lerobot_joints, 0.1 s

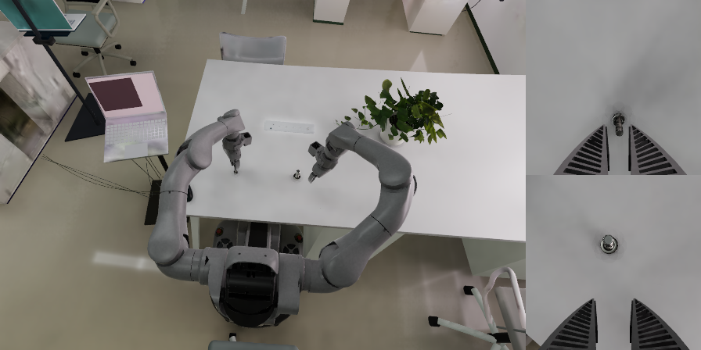R joints 39 -43 -138 -92 103 -58 10, 533 -244 129, 11 8 -99, 65 -76 1, 43. L joints -18 6 137 -49 -82 56 -45, 601 152 70, 0 0 -100, -81 -59 0, 26. Camera -170 -23 1293, 51 2 -86, 8 -100 3
{"right_j1.pos": 38.5, "right_j2.pos": -42.6, "right_j3.pos": -138.2, "right_j4.pos": -92.2, "right_j5.pos": 103.3, "right_j6.pos": -58.2, "right_j7.pos": 10.4, "right_grip.pos": 36, "left_j1.pos": -18.2, "left_j2.pos": 6.4, "left_j3.pos": 137.2, "left_j4.pos": -49.4, "left_j5.pos": -81.7, "left_j6.pos": 56.0, "left_j7.pos": -45.2, "left_grip.pos": 22}

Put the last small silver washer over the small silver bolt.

{"right_j1.pos": 38.5, "right_j2.pos": -42.6, "right_j3.pos": -138.2, "right_j4.pos": -92.2, "right_j5.pos": 103.3, "right_j6.pos": -58.2, "right_j7.pos": 10.4, "right_grip.pos": 36, "left_j1.pos": -20.7, "left_j2.pos": 7.2, "left_j3.pos": 137.1, "left_j4.pos": -51.2, "left_j5.pos": -82.0, "left_j6.pos": 57.2, "left_j7.pos": -46.1, "left_grip.pos": 22}
